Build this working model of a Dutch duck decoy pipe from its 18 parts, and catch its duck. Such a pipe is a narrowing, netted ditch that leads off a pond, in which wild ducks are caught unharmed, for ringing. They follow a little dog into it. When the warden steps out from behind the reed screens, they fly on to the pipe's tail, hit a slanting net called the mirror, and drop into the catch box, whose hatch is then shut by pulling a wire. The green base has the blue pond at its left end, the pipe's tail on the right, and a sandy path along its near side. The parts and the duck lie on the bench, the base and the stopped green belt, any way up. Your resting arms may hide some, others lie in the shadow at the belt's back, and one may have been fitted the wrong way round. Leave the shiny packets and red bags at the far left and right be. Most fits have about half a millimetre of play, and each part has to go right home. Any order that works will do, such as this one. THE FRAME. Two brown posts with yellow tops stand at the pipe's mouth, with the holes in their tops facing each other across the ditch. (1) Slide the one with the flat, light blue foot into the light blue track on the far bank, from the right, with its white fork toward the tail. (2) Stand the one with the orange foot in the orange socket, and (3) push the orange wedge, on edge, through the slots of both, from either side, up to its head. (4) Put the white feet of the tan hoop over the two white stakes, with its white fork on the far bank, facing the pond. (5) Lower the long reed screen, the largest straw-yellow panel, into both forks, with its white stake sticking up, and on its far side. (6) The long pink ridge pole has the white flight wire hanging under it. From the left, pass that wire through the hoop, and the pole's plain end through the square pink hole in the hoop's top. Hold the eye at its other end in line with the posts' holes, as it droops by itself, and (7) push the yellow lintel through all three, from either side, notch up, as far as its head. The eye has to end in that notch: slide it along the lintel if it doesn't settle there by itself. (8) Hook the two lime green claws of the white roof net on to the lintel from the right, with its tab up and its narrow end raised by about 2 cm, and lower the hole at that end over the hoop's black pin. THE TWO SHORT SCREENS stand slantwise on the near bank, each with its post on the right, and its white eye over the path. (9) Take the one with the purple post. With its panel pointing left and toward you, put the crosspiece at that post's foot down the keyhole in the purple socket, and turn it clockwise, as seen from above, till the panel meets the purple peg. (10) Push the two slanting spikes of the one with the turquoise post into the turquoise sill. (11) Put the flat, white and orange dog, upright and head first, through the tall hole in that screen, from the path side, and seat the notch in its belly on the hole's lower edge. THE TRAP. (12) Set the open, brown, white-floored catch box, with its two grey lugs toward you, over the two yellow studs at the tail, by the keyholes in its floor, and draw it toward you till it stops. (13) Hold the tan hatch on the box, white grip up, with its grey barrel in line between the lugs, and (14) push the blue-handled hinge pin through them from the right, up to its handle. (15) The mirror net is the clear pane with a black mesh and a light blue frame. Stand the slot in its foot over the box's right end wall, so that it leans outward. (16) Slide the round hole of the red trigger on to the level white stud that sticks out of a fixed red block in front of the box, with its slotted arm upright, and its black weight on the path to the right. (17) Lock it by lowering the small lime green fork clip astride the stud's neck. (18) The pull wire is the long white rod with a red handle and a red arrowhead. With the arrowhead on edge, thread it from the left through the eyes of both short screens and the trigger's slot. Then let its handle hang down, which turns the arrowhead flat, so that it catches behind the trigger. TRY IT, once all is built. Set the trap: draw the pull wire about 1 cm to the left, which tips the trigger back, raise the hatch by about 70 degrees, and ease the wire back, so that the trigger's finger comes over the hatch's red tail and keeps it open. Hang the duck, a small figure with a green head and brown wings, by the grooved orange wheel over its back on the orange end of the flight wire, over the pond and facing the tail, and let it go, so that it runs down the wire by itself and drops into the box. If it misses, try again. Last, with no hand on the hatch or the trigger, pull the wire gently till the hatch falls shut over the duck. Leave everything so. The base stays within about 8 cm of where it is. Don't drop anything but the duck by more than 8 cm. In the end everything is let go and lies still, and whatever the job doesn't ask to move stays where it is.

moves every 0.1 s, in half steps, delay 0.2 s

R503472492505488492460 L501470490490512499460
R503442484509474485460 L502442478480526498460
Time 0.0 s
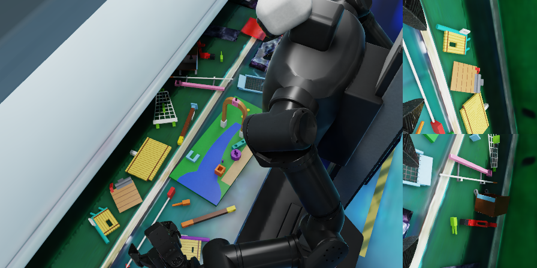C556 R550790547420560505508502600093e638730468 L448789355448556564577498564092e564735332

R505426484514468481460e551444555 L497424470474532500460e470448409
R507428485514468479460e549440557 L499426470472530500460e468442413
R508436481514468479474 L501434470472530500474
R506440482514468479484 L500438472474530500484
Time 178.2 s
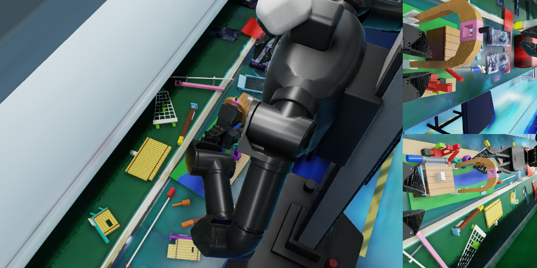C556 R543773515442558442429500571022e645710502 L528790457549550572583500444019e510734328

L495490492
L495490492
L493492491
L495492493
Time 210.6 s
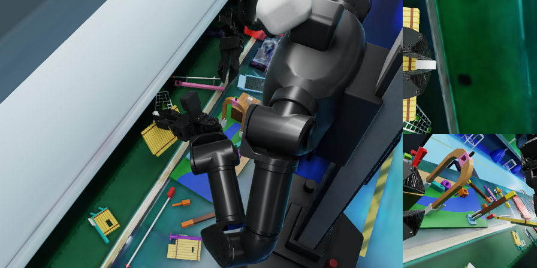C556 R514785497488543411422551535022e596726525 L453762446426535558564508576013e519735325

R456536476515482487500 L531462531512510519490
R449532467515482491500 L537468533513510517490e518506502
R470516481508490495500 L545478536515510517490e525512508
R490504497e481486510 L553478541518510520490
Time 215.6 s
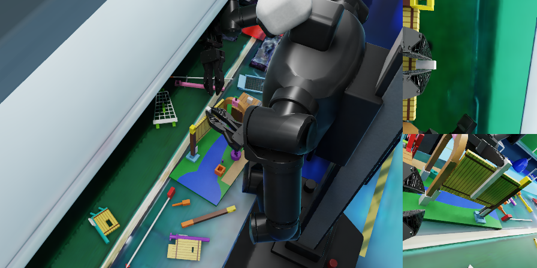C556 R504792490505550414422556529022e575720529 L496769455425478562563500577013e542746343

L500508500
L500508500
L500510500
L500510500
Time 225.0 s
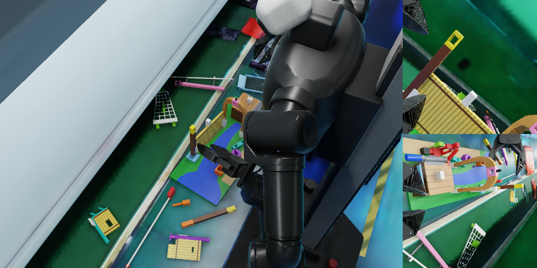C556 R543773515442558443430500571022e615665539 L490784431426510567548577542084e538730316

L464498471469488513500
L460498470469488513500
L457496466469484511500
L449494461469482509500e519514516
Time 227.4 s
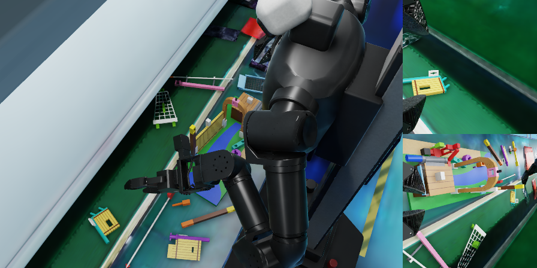C556 R543773515442558443430500571022e614664540 L436782384416553507553580529084e537734321

L450512455520484474500
L454520456520486474500e482512517
L458526458521486472500e478512518
L461534458521488470500
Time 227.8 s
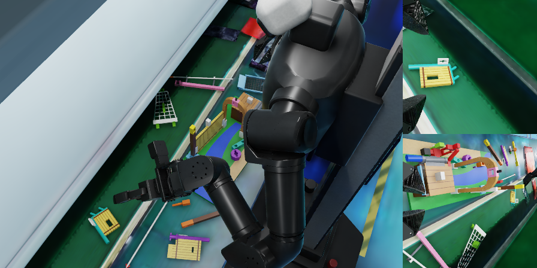C556 R543773515442558443430500571022e614664540 L429786377429569508565562544084e533735322

L461534460521488472500
L465534465518490474500
L472532471516492477500
L478526478514494483500
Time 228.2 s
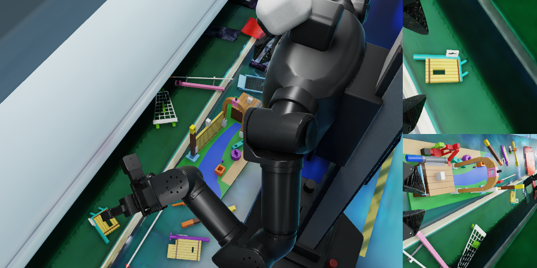C556 R543773515442558443430500571022e614664540 L423794370445582515573539557084e527736324

L483524482511496485500
L487520487507498489500
L489516489505498490500
L495514493507498493500
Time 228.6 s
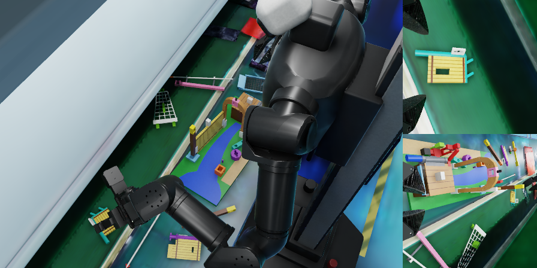C556 R543773515442558443430500571022e614664540 L419799367455587521575524562084e522736325

L493510493505498494500
L494510495505500494500
L496510498505500494500
L496512496505498494500
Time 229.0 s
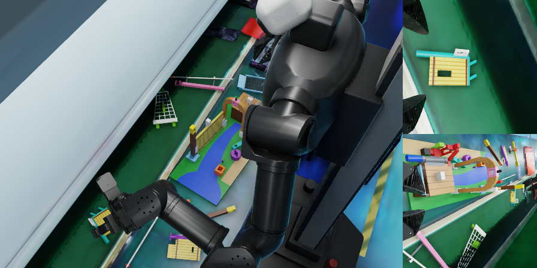C556 R543773515442558443430500571022e614664540 L418802365459588524575518563084e519736325

L496510496505498494500
L496504498
hold
hold
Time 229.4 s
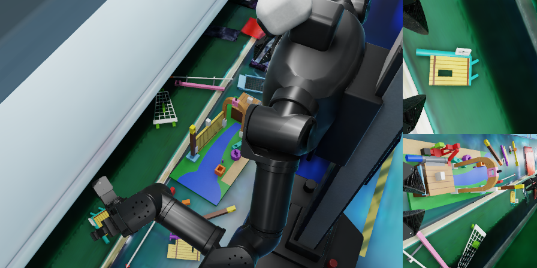C556 R543773515442558443430500571022e614664540 L418804364462589526576513564084e517736326

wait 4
L493524507493502487500
L487544513488502477500
L485538515488500481500
L489532511491500487500
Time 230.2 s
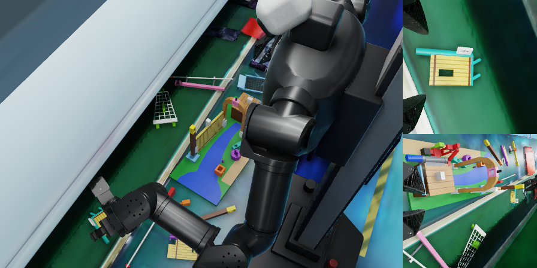C556 R543773515442558443430500571022e614664540 L417807365468592524576510564084e513735327

L493532509495500490500
L493528505495500492500
L495522506497502494500
L497518506497502494500
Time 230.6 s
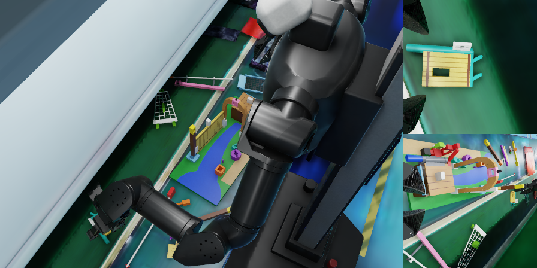C556 R543773515442558443430500571022e614664540 L415814367477595519577506564084e502733332

L500516504
L500512502
L500514502
L500514502
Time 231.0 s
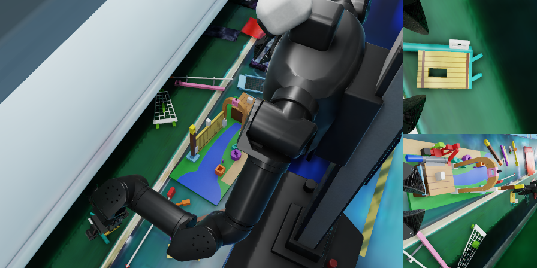C556 R543773515442558443430500571022e614664540 L414817368480596517578505563084e499733335

L500514502
L502512502
L502506502
hold
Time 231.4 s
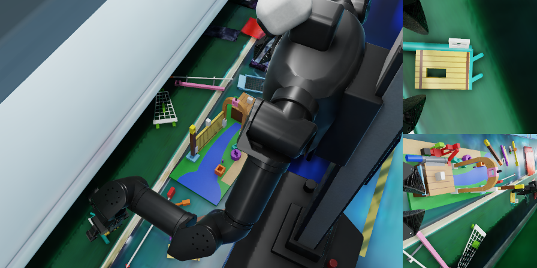C556 R543773515442558443430500571022e614664540 L414819368480596517578505563084e499734336

L500502502500500502484
L500502502500500502484
L502502502500500500487
L500500500500500500495
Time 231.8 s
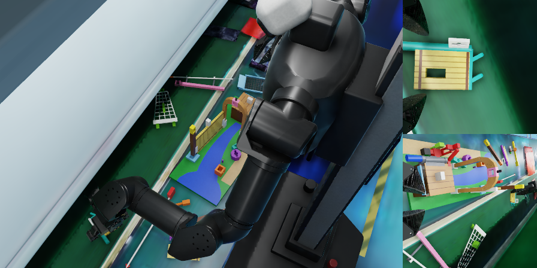C556 R543773515442558443430500571022e614664540 L414820368480596517577505563077e499734336

hold
hold
hold
L500500500500500500487
L500500500500500500487
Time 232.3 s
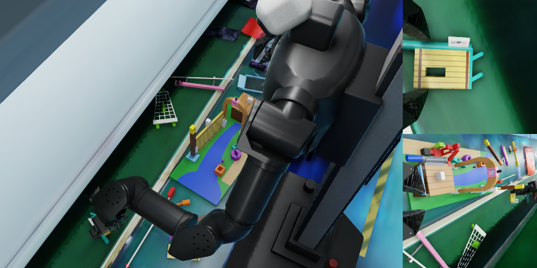C556 R543773515442558443430500571022e614664540 L414820368480596517578505563068e499734336

L500500500500500500488
L500500500500500500489
L500500500500500500489
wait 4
L506476505498504502490
L511452509495508506490
L520458520489520513490
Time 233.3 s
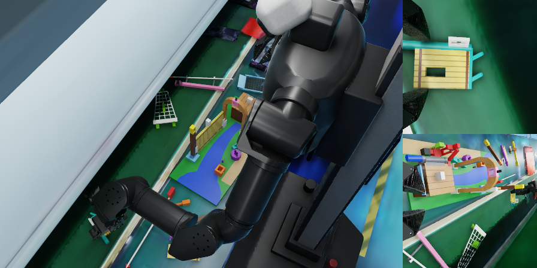C556 R543773515442558443430500571022e614664540 L414819368480596517578505563068e500734335

L534480529482528517490
L545492536481532514490
L545488536483534515490
L541484534482532517490
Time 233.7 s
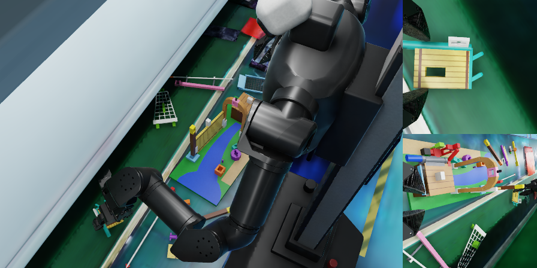C556 R543773515442558443430500571022e614664540 L418812372473596511584518550068e503733331

L543486534482532517490
L545486536482534517490
L543486534482534517490
L545484534482532517490
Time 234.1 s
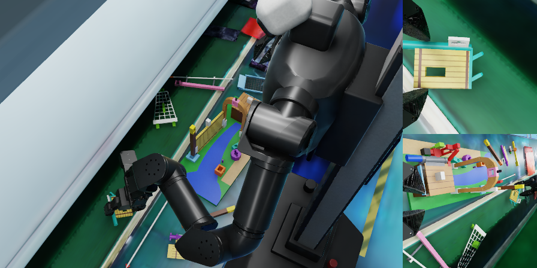C556 R543773515442558443430500571022e614664540 L426809378463593506590534527068e506731326

L545482534482532517490e505492486
L547482536485534515490e503492488
L549486536485532513490
L547482534485532515490
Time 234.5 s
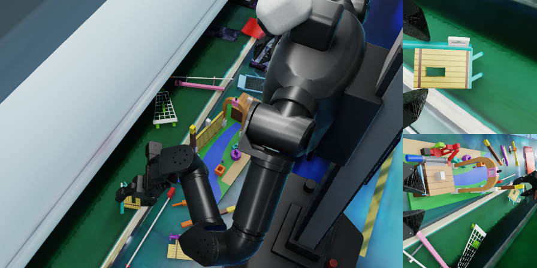C556 R543773515442558443430500571022e614664540 L433804385452587505588548502068e507729322

L545480534484534517490
L547480532484534517490
L547482532484532517490e504500496
L547482532485532515490e514504497
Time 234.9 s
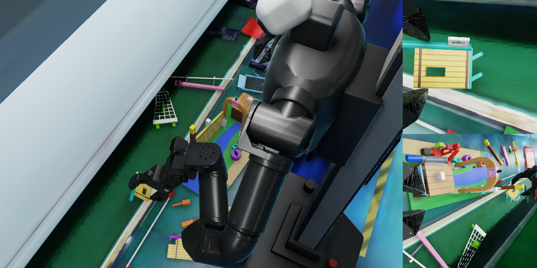C556 R543773515442558443430500571022e614664540 L441800391442581507578558477068e505726321

L552488529485532515490
L550486526484532517490
L550486526484532517490
L548484528484532517490
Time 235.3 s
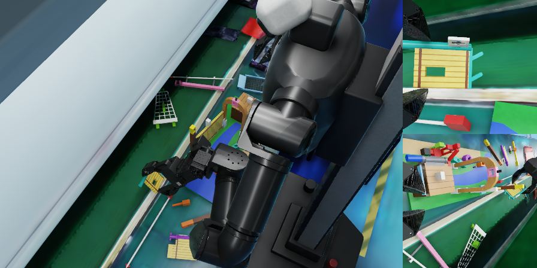C556 R543773515442558443430500571022e614664540 L449794398434574513562564455068e506726320

L546482526484532517490e521498486
L546484524484532517490e523496484
L546484520484530517490
L546484524486530519490
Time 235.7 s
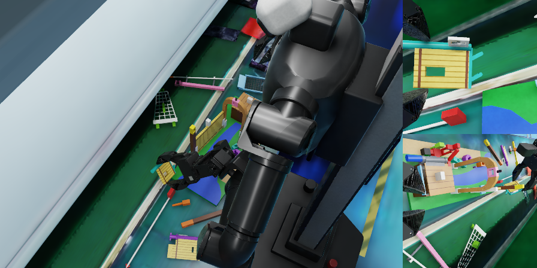C556 R543773515442558443430500571022e614664540 L458789405428566523540565436068e508726318

L550486524486532517490
L552488525486532517490
L552484525486530519490
L554488525486530519490
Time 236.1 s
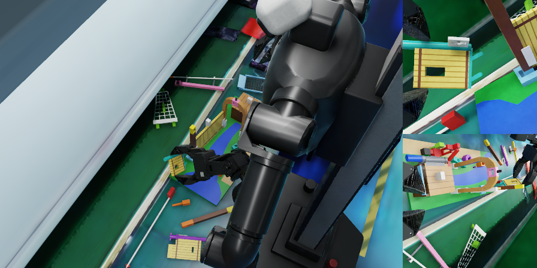C556 R543773515442558443430500571022e614664540 L467785411426558533515563424068e511724316

L552490525486530519490
L554490525488530521490
L556492525488530521490
L558498525488532521490
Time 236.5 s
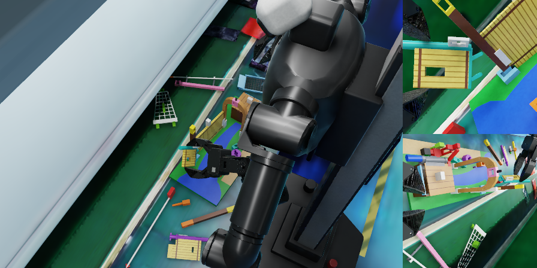C556 R543773515442558443430500571022e614664540 L478781417426550545488556418068e512723314

L558496529488530521490
L560500529488528521490e516502495
L561500532488528523490e518506498
L559504533488528523490
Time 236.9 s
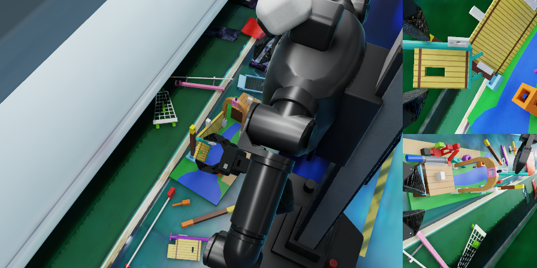C556 R543773515442558443430500571022e614664540 L490779423430543557462545420068e513723314

L561506535490528523490
L538504523495516514490
L538508523495514514490
L549508534492520521490
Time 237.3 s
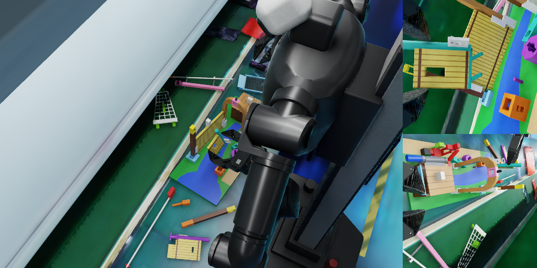C556 R543773515442558443430500571022e614664540 L502779430436536567441532426068e516725315

L542512528493516515490
L539512532495514514490
L545514538494518520490
L547514538494516518490
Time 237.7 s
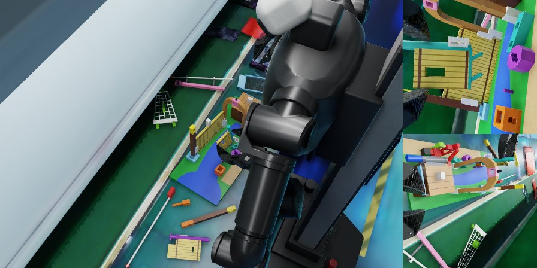C556 R543773515442558443430500571022e614664540 L510781435439532573429521432068e517728317

L535514533495512514490
L528510529495508512490
L522510524497506510490
L518508520497504506490
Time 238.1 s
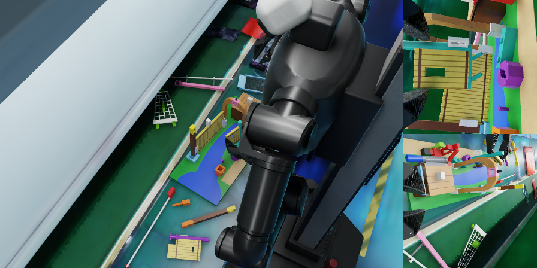C556 R543773515442558443430500571022e614664540 L518783442444528578421509439068e520733321

L515508515497504506490
L511504513499504506490
L509504509e480508518
L509504509498504504490e476508520
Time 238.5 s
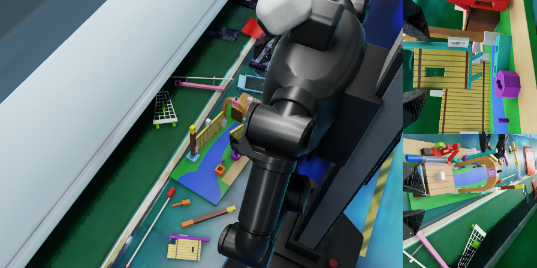C556 R543773515442558443430500571022e614664540 L521785446445527579419504442068e521735324

L511502511498504504490
L509504509500502504490
L507502509500502502490
L504504504e481504514
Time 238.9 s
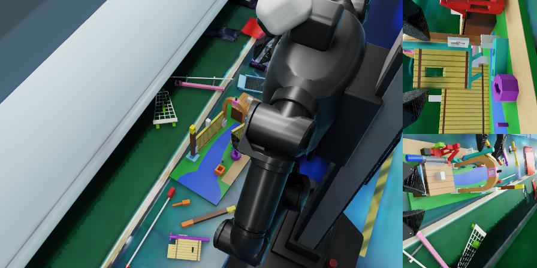C556 R543773515442558443430500571022e614664540 L523786448445526580418501443068e518737327

Le479502512
L502496504
hold
hold
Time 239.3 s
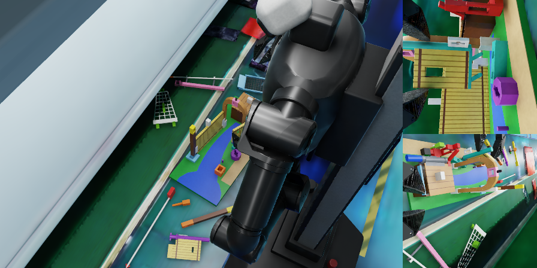C556 R543773515442558443430500571022e614664540 L524786448446526580417500444068e517738329

hold
L498504500
L498508498
L498512498
L498514498e485504515
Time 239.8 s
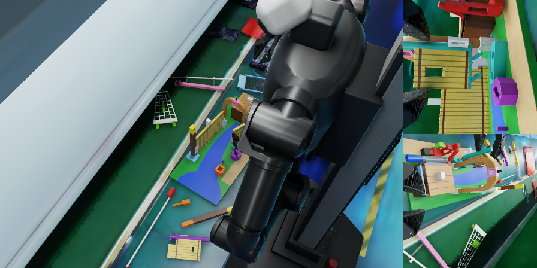C556 R543773515442558443430500571022e614664540 L524786448446526580417501444068e516738329

L498514498500500502490e480504516
L500510500
L502506500
L500500500
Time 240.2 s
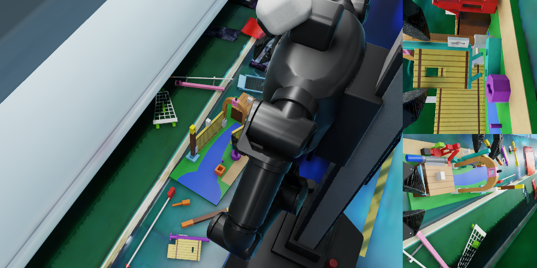C556 R543773515442558443430500571022e614664540 L523789448445526580417500444068e515738331

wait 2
L500502502
hold
L504508502
L506512505e490506517
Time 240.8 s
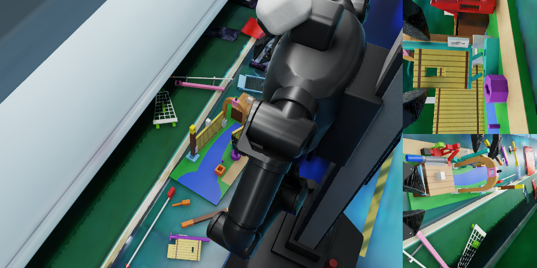C556 R543773515442558443430500571022e614664540 L523789448446526580417500444068e514739332

L508514505e488508521
L507514507
L506514505
L506512505
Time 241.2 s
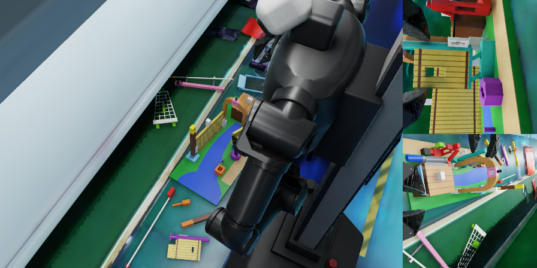C556 R543773515442558443430500571022e614664540 L524791449445526580417500444068e514740335

L506510503
L506510503e486504519
L506510503e484506523
L506510505
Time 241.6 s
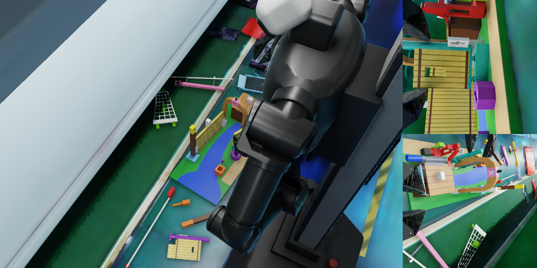C556 R543773515442558443430500571022e614664540 L525793449445526580418500443068e514741336

L504506502
L502504500
L502504500
L502504500
